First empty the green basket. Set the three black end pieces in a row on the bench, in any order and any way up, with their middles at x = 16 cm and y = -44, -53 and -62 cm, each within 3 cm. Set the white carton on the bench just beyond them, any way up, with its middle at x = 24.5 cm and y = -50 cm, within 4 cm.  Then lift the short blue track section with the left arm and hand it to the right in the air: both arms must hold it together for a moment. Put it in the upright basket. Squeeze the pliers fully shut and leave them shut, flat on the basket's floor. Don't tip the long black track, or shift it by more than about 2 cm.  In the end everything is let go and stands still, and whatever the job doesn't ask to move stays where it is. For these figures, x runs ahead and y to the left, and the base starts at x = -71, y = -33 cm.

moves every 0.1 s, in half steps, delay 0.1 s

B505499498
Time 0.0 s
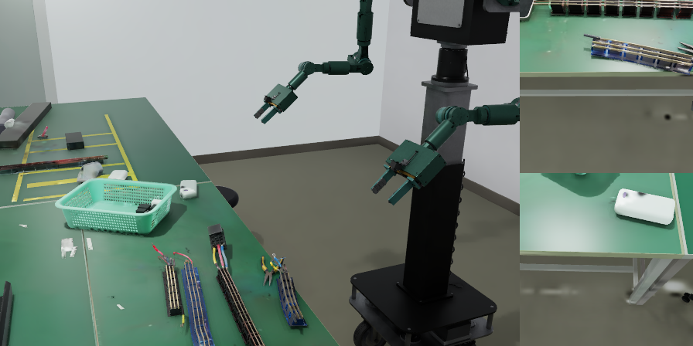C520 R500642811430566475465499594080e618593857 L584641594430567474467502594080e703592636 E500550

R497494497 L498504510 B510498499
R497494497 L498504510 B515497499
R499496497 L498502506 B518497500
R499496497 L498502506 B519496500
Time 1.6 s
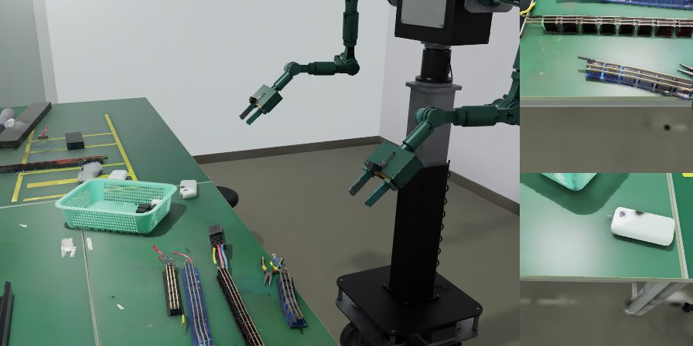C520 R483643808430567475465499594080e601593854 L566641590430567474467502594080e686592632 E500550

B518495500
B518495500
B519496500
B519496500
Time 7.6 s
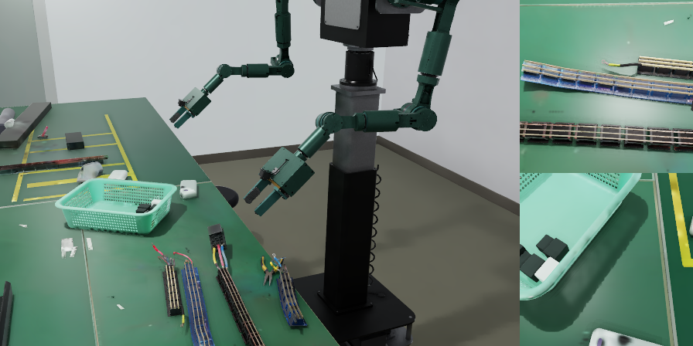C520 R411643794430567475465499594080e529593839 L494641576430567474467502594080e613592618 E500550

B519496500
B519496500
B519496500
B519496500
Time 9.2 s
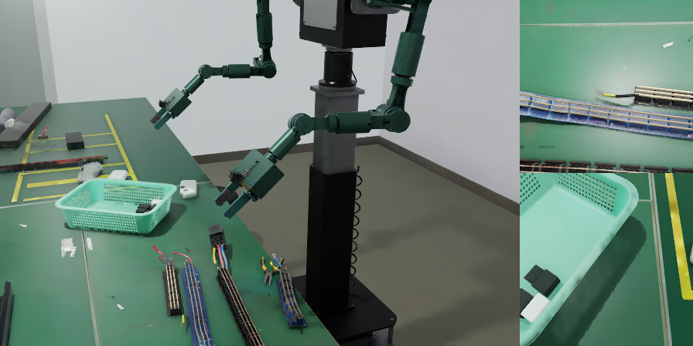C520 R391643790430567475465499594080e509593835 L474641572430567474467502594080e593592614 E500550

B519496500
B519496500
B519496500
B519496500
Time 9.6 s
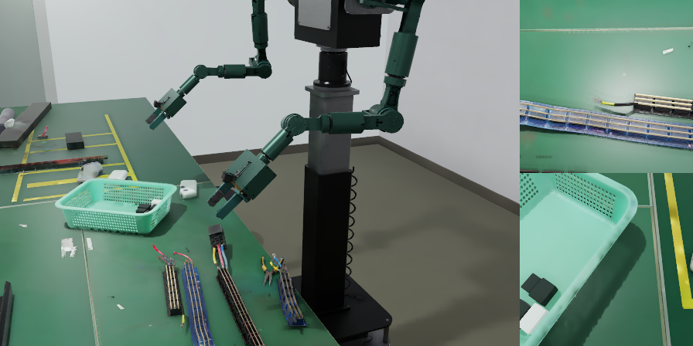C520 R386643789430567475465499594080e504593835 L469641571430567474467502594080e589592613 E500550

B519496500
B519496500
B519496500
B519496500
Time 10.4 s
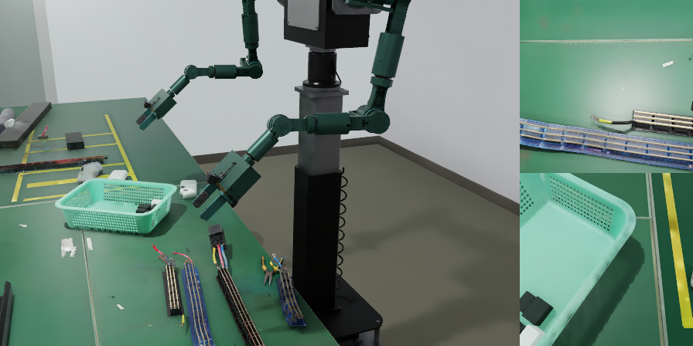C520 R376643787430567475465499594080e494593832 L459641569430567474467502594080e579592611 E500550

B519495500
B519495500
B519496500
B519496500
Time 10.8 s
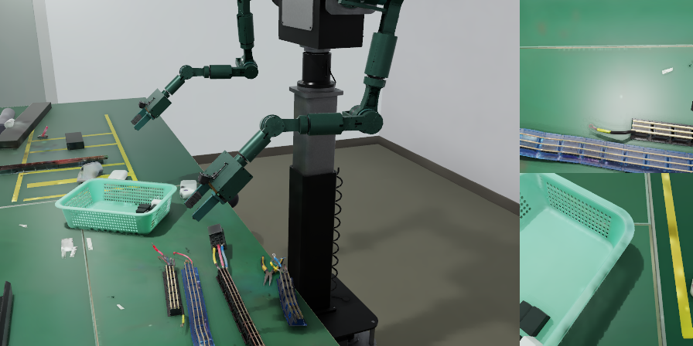C520 R372643786430567475465499594080e490593832 L455641569430567474467502594080e574592611 E500550

B519496500
B519496500
B519496500
B519496500
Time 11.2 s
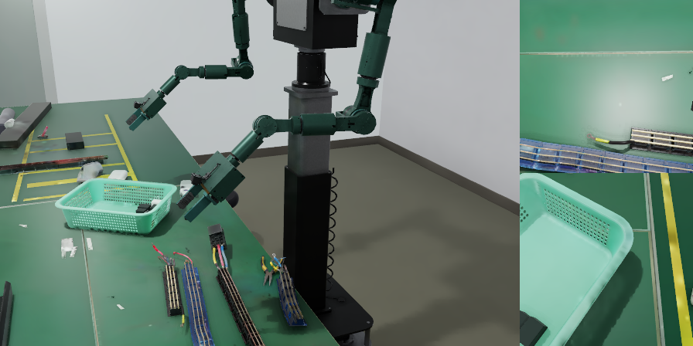C520 R366643785430567475465499594080e484593831 L449641567430567474467502594080e569592609 E500550

B519496500
B519496500
B519496500
B518496500
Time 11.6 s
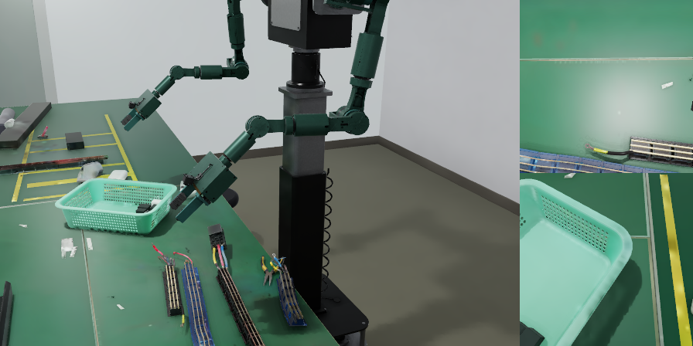C520 R361643784430567475465499594080e479593830 L444641566430567474467502594080e564592608 E500550

B518496500
B518496500
B519496500
B514496500
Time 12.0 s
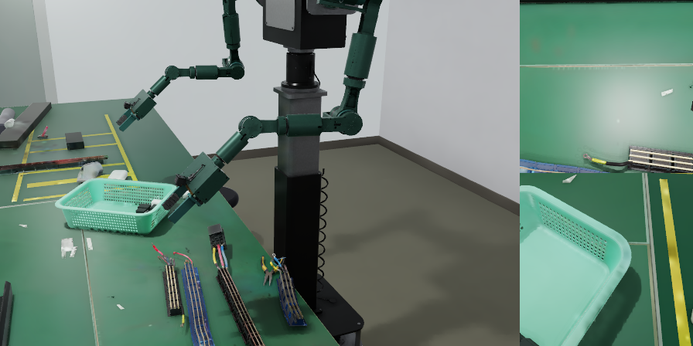C520 R357643783430567475465499594080e475593829 L440641565430567474467502594080e560592608 E500550

B509497500
B505498500
hold
hold
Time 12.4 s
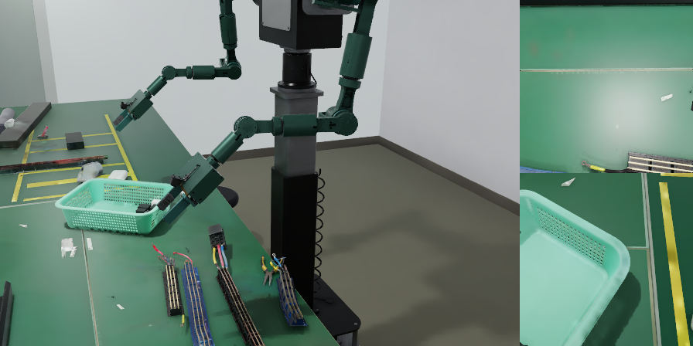C520 R355643783430567475465499594080e471593828 L437641565430567474467502594080e557592607 E500550

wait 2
R502510494507498488500
R503520486512494475500
R499510487508494484500
R501512487508496484500
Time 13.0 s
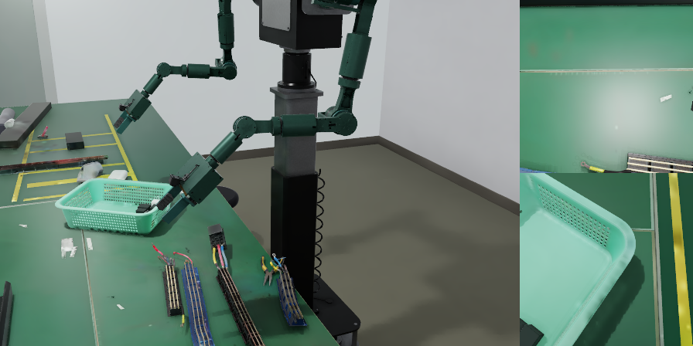C520 R354644780438575477463499593080e465592825 L437641565430567474467502594080e557592607 E500550

R504520484512494475500
R502512490509494482500
R500510489509494482500
R504520484512494475500
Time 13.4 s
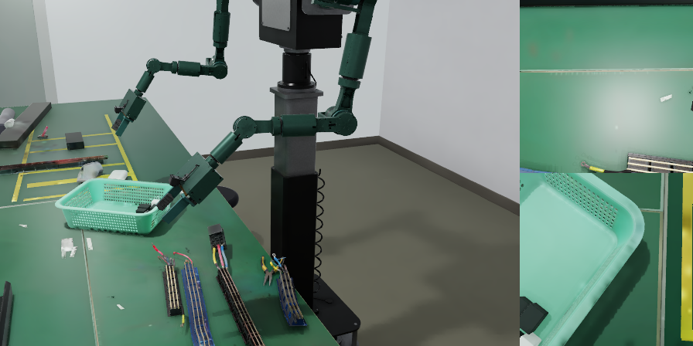C520 R357650779453586481459498591080e456590820 L437641565430567474467502594080e557592607 E500550

R500512489508496484500
R497508486508496484500
R504518484512494475500
R502510488508494484500
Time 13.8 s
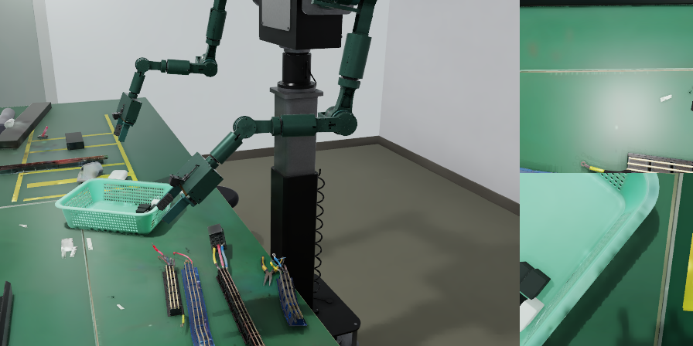C520 R357653776468594487455498589080e445587815 L437641565430567474467502594080e557592607 E500550

R499508487508494484500
R503520486512494475500
R502512490509496482500
R499508487508496484500
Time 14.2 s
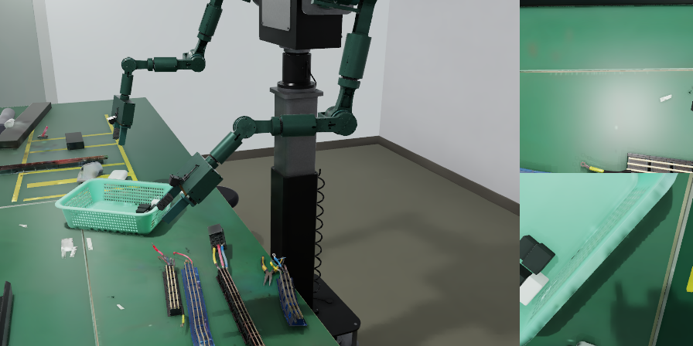C520 R357655772481598492452498587080e433580807 L437641565430567474467502594080e557592607 E500550

R504518484514494475500
R502512490509494482500
R497506486506494485500
R501518485511494478500
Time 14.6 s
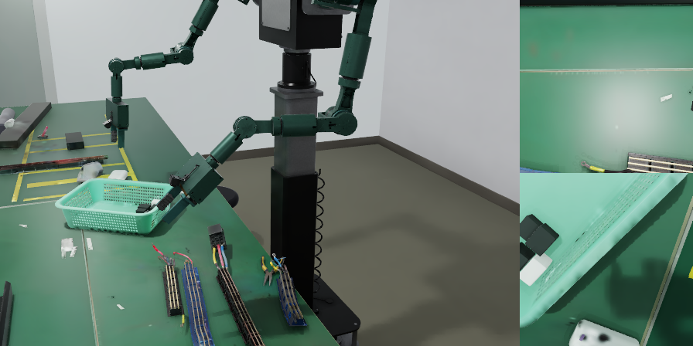C520 R359660771498600500447499585080e422570799 L437641565430567474467502594080e557592607 E500550

R501512485509496482500
R495504481504496495500
R499516480
R502518479500496500500
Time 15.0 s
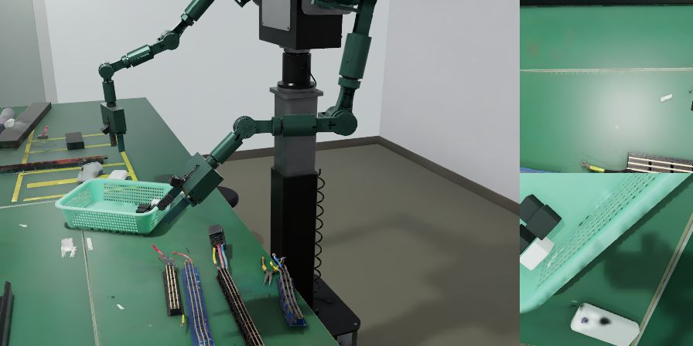C520 R359663769505600505445499584080e412558792 L437641565430567474467502594080e557593607 E500550

R500516478
R500518478500496500500e505544493 Le499540491
R501524481e508554495 L498504499
R506528483501496498500
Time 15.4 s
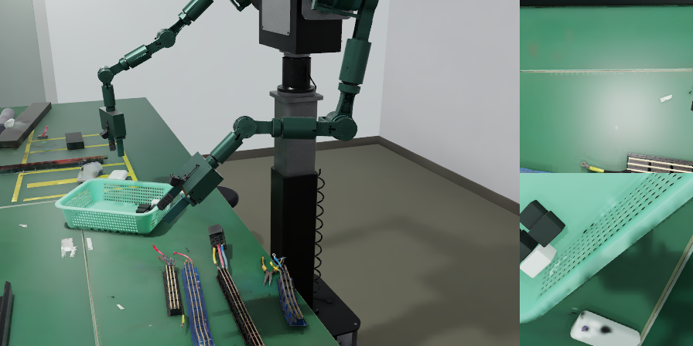C520 R359666764504600504442499582080e410557789 L438642565431567474467502594080e557597606 E500550

R501520485 L502494501
R502520484500496500500 L502490501
R501520481 L500484500
R503524482501496498500 L500488500
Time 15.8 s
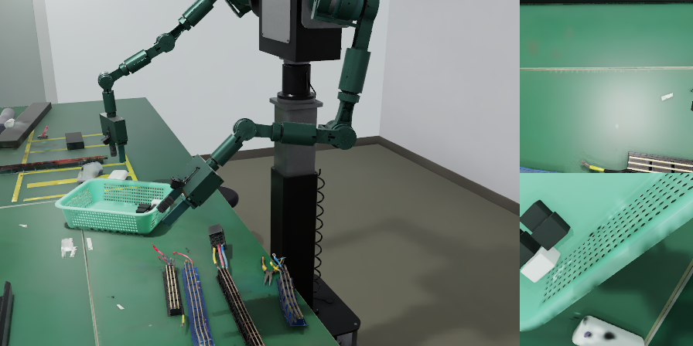C520 R359670761504600505441499581080e409560787 L437642565431567474467502594080e557602605 E500550

R503524482 L500490500
R502524479500496500500 L500490500
R503524482 L502488501
R503524482500496500500 L501484503
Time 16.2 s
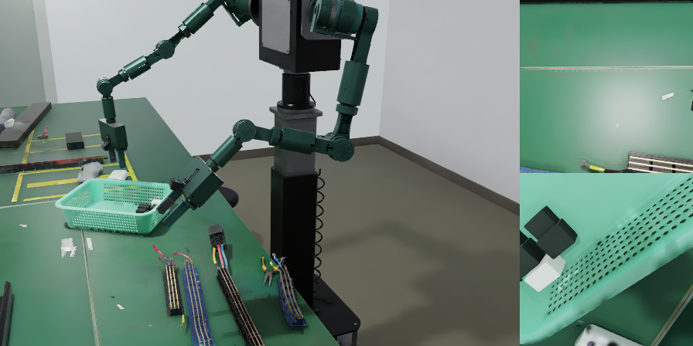C520 R360675757505600505439499579080e409566784 L437643565431567474467502594080e555610604 E500550

R503520486 L501486503
R503522486500498500500 L500486500
R503522482501496498500 L502484501
R501524481 L500488500
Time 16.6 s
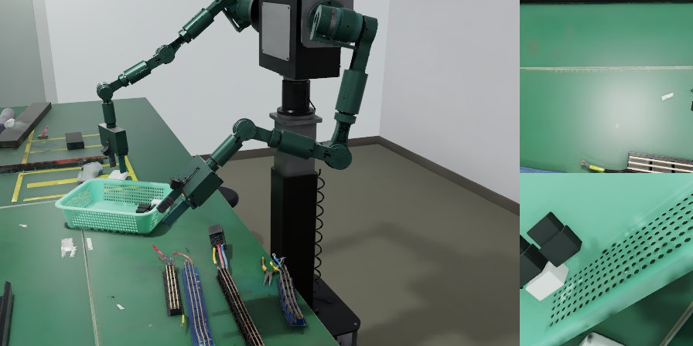C520 R361679754505600505437499577080e409571782 L437643565431567474467502594080e554616602 E500550

R503524482500496500500 L502490501
R503524482 L500486500
R503524482501496498500 L502484501e472544483
R503524482 L502488501e470548482
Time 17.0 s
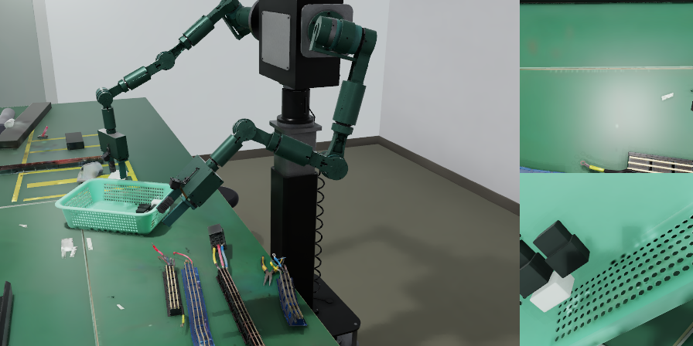C520 R361684750505600506435499576080e410577779 L437643565431567474467502594080e550624600 E500550

R502522484501496498500 L502490501
R501520485 L500488500
R501518487 L502482501
R502516488501498498500 L504480501e477520487
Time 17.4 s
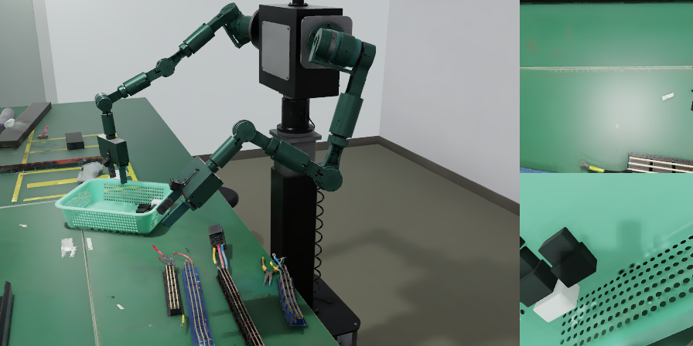C520 R362688747506600506433499574080e410582777 L437643565430567474467502594080e547631598 E500550

R501516487 L500486500
R502514488500498500500 L500488500e481514493
R502512490e497520501 L502486501e474522490
R501512492e499518504 L502490501
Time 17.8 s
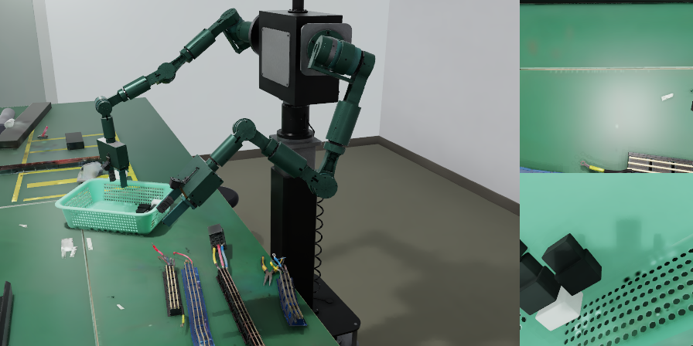C520 R362690743506600506432500573080e410586775 L437642565431567474466502594080e544635596 E500550

R502510490500498500500 L502490501
R500508494 L500488500
R500510494 L500490500
R502508494 L502490501
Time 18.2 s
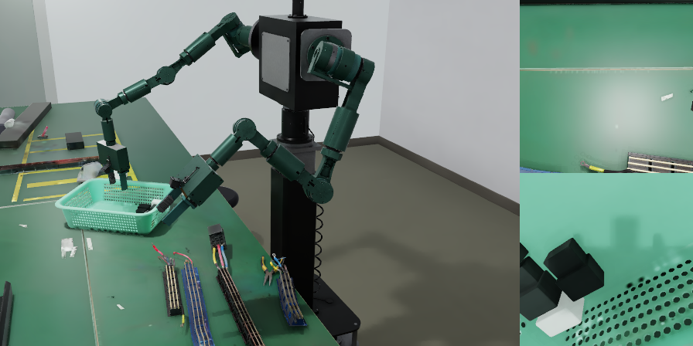C520 R362692743505600507431499572080e410589774 L437642565430567474467502594080e541638595 E500550

R500508494501498498500 L500492500
R500510494 L500496500
R500510494 Le488510493
R500508494 L500492500e490504494
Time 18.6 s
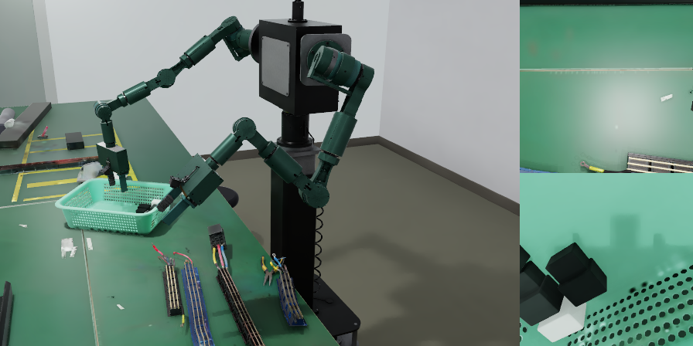C520 R362693742506600507431499572080e410591773 L437642565430567474467502594080e539640594 E500550

R502508494500498500500 L500492500
R503510493 L500494500
R500508494 L502494501
R500506496 L500494500e487506495
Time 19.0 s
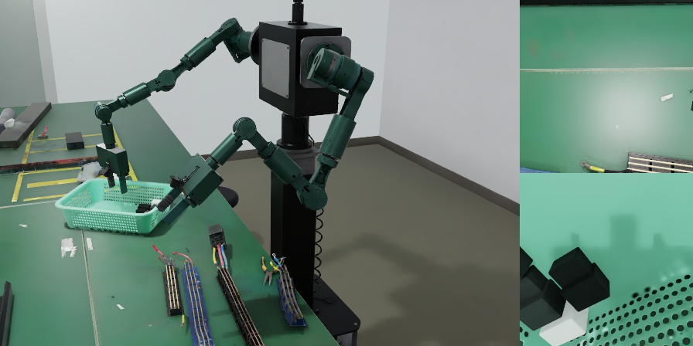C520 R362694740505600507430499572080e411592772 L437642565430567474467502594080e537641593 E500550

L500496500e487506495
Le491508496
Le491508496
Le491508495
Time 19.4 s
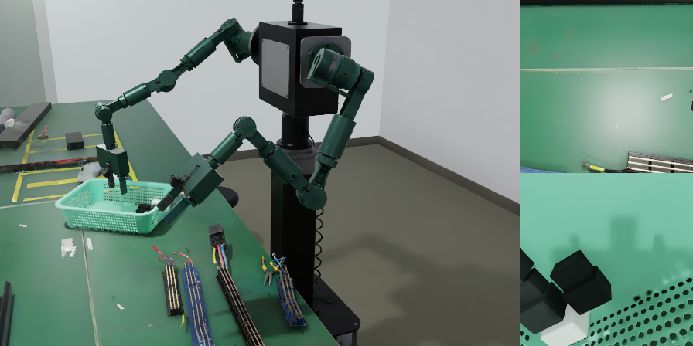C520 R362695740505600506430499572080e411592772 L437641565431567474467502594080e537641593 E500550

R499502502e502506501
R498508510502496501500e507516503
R497514520502494501500e513534505
R498518527502490501500e522550509
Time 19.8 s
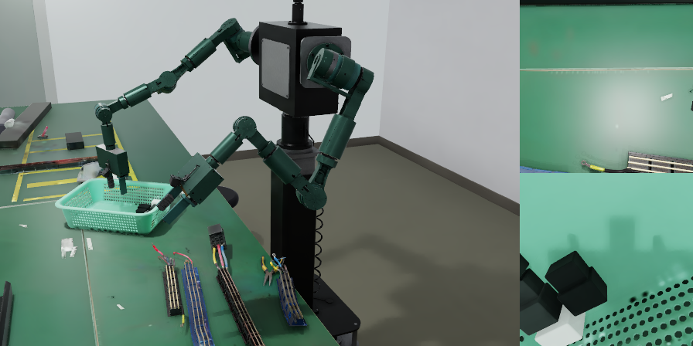C520 R362696742504600507428498570080e413596772 L437641565431567474467502594080e537641593 E500550

R503518527502486501500e529558509
R506516524501482503500e532560512
R515514517499476502500e539566515
R527512508497474501500e543564517
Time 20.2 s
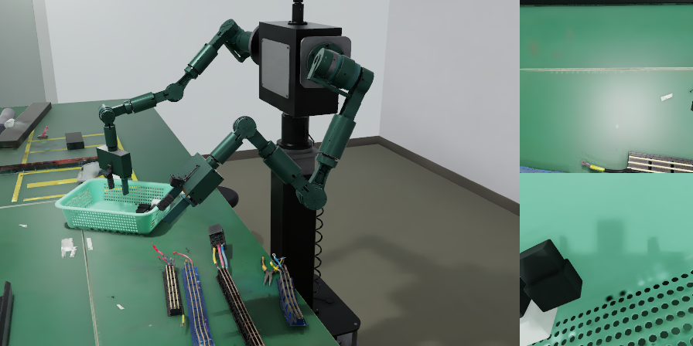C520 R362698746502600508421497561080e419607774 L437641565431567474467502594080e537641593 E500550

R538510502496472500500e546564520
R545504494496468500500e547560523
R550500487496468500500e543552521
R553498484494468500500e544546519
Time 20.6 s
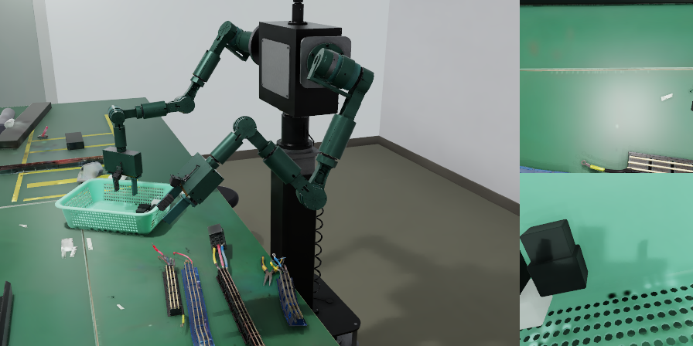C520 R369699746499600505409498541080e428619778 L437641565431567474467502594080e537641593 E500550

R550498487494472500500e537538516
R540498490496480499500e529528513
R526500493496488499500e516514508
R510500497e507508503
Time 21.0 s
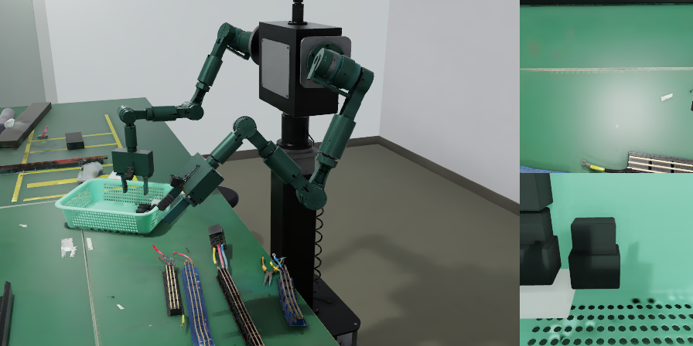C520 R379699742500600500403500523080e435627782 L438641565431567474467502594080e537641593 E500550

hold
hold
hold
hold
R499512502502500501470
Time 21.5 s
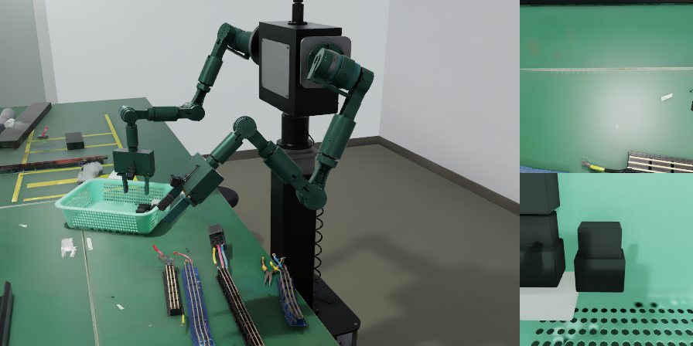C520 R379699742500600500402500522080e436627782 L438641565431567474467502594080e537641593 E500550

R501524503502500501470
R504528501500502500479
R504528501500502500490
R502526501
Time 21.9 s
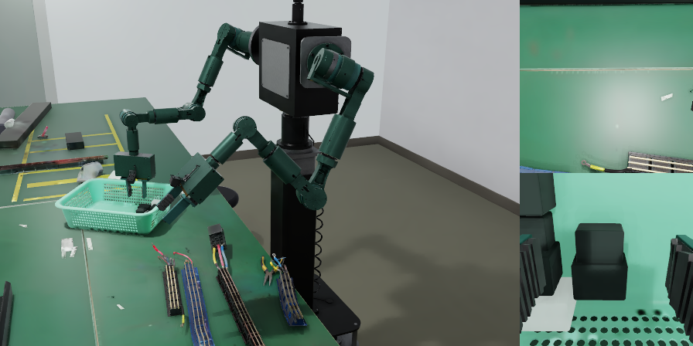C520 R380704742499600501402499522052e436628782 L438641565431567474467502594080e537641593 E500550

R501528503
R501528503
R502520501
R502520501
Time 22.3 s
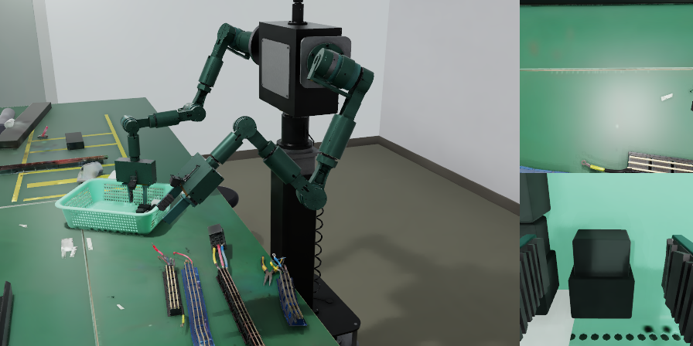C520 R380709743499600501402499522051e437628782 L438641565431567474467502594080e537641593 E500550

R500526500
R499528502
R499526502
R500528500
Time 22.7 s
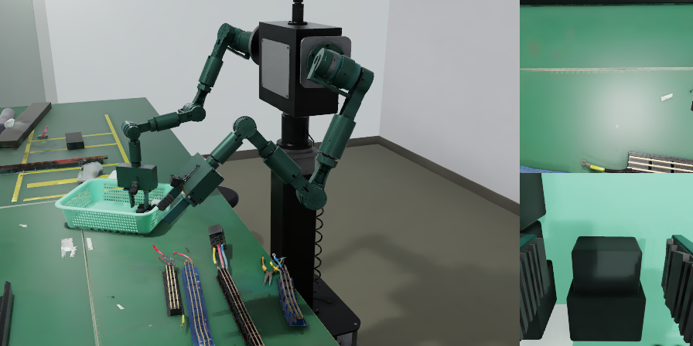C520 R381716743500600501402500522051e436628782 L438641565431567474467502594080e537641593 E500550

R500528500
R499526502
R500518500
R500508500
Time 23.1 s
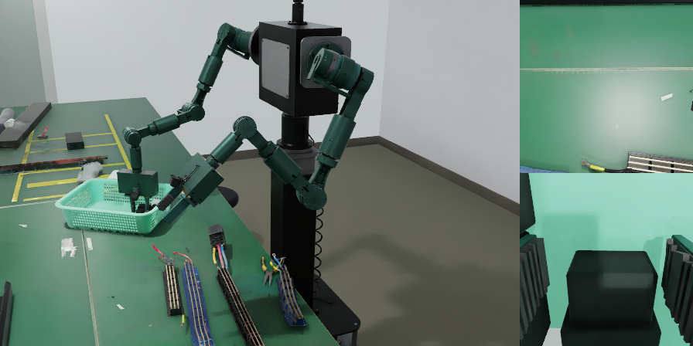C520 R382721743500600501402500522051e436627782 L438641565431567474467502594080e537641593 E500550

hold
R499500502501500498475
R500500500500500500475
R498500499500500500484
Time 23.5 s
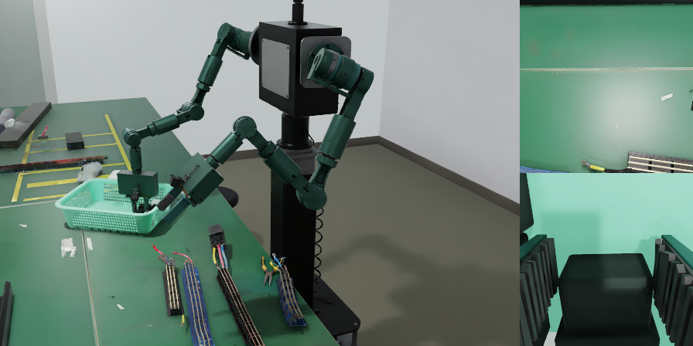C520 R381720742500600500402500522039e435627782 L438641565431567474467502594080e537641593 E500550

R500500500500500500488
R499500502500500500488
R502502501501500498488
R500488500
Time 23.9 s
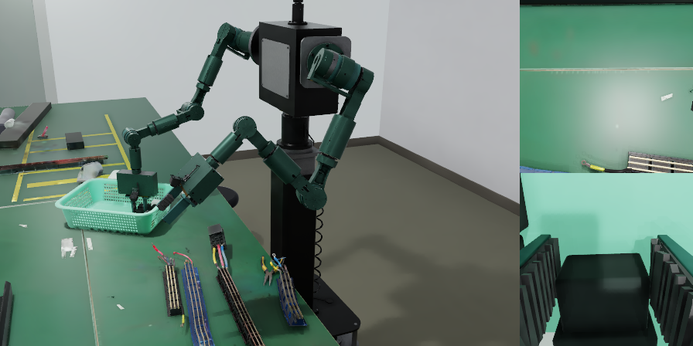C520 R382721743500600501402500522038e435627782 L437641565431567474467502594080e537641593 E500550

R500476500
R500474500
R500474500
R500472500
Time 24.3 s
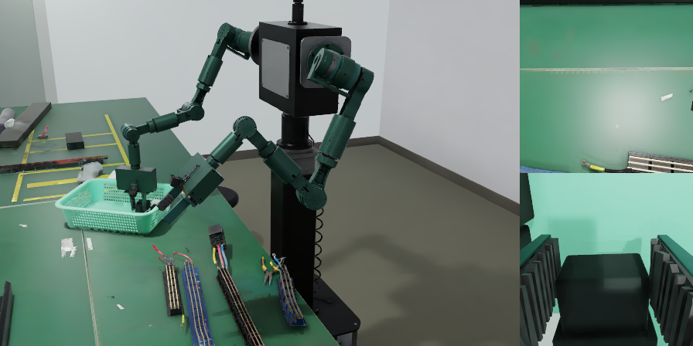C520 R380715743500600501403500523038e436627782 L438641565431567474467502594080e537641593 E500550

R502474501
R500472500
R500484500
R500484500
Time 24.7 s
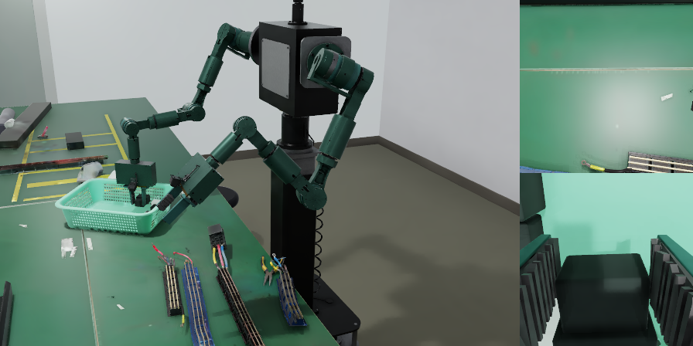C520 R380710743500600501403500523038e436628782 L438641565431567474467502594080e537641593 E500550

R500476500497500501490
R501472498495500502490
R502474501
R502474501496500500490
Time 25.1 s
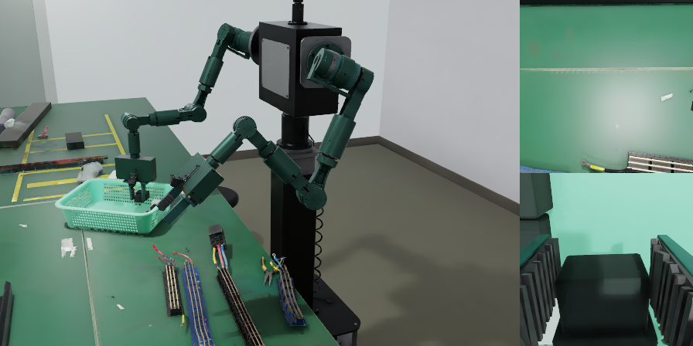C520 R380705743499600499403499523038e438629783 L438641565431567474467502594080e537641593 E500550

R500474500
R500474500497500501490
R500484500
R500484500498500499490
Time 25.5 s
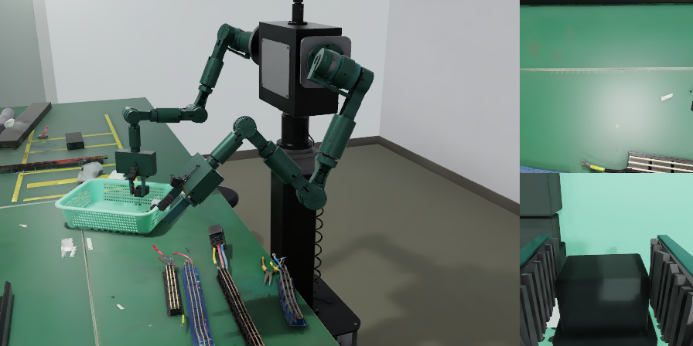C520 R380700742498600496403499523038e439630784 L438641565431567474467502594080e537641593 E500550

R500476500496500500490
R498472499
R500474500496500500490
R500472500
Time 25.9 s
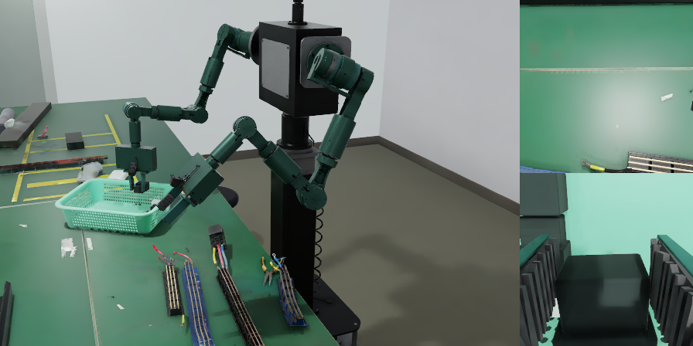C520 R381695742498600494403499523038e439631785 L438641565431567474467502594080e537641593 E500550

R500474500497500501490
R500474500496500500490
R500484500
R500494500
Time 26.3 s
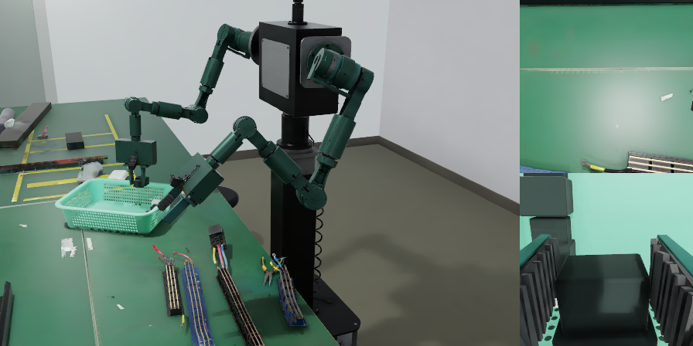C520 R381689742497600491403499523038e439631785 L438641565431567474467502594080e537641593 E500550

hold
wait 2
R501500496e500500500
R507498481499498502490e500498500
R517496462499494504490e501498498
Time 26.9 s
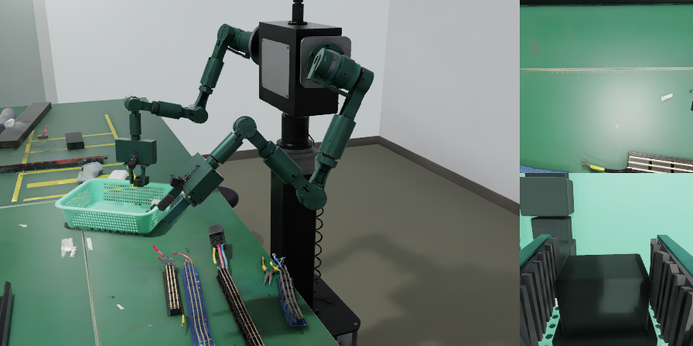C520 R382689741497600491403499522038e439631785 L438641565431567474467502594080e537641593 E500550

R527494446497492503490e499496497
R541492434497492503490e498496495
R552494426497490503490e498494495
R564498424497486501490e498494495
